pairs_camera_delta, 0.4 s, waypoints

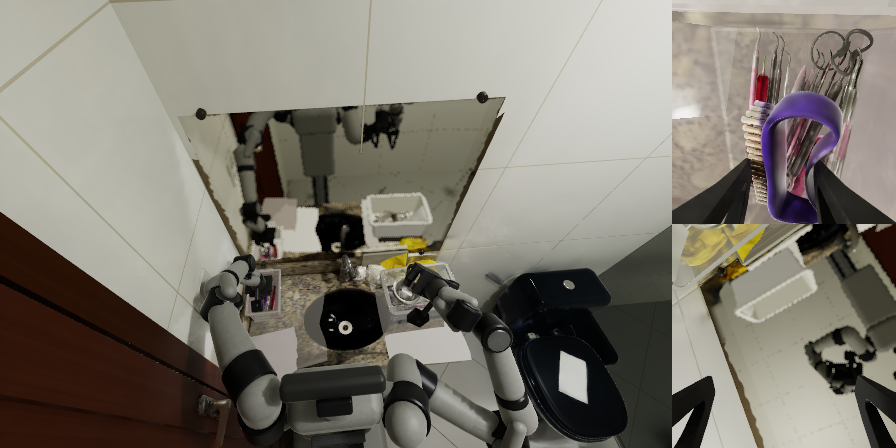R 244 141 814, -4 -23 97, -89 -44 -14, 89. L -293 287 1198, 6 61 79, -99 12 -3, 39. Camera 1182, -2 -62 -79

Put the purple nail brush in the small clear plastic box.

L: position x=+4 y=+6 z=+8 rotation rx=-0.2 ry=+0.7 rz=-0.1 grip=-6
